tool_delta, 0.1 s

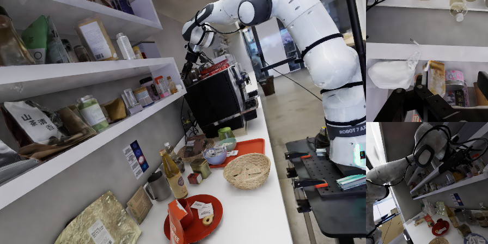R 8 -11 1246, -67 71 20, -29 0 -96, 68. Camera 552, -8 20 98, 93 37 0

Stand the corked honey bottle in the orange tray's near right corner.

R470487481498494498499
